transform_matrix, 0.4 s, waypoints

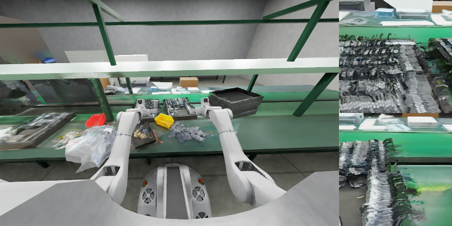R 511 -241 119, 89 -2 -45, -1 -100 2, 119. L 514 206 121, 90 -3 -44, -3 -100 2, 119. Base. Camera -234 24 570, 84 -1 -54, -3 -100 -2
right matrix: 0.447 -0.015 0.894 0.511 0.009 -1.000 -0.021 -0.241 0.894 0.018 -0.447 0.119; gripper: 0.119
left matrix: 0.440 -0.030 0.897 0.514 0.002 -0.999 -0.034 0.206 0.898 0.017 -0.440 0.121; gripper: 0.119
base: 0.000 0.000 0.000

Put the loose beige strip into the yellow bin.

right matrix: 0.448 -0.015 0.894 0.511 0.009 -1.000 -0.021 -0.241 0.894 0.018 -0.448 0.119
left matrix: 0.441 -0.030 0.897 0.514 0.002 -0.999 -0.034 0.206 0.898 0.017 -0.440 0.121
base: 0.020 0.001 0.002
